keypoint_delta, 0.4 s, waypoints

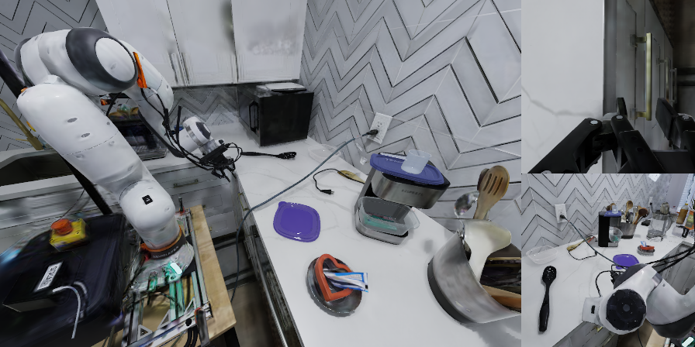R -163 524 707, 52 83 -21, -84 46 -29, 34. Camera 515, -1 57 82, 100 2 0

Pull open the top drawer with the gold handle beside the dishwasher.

R481582473518482511532490516
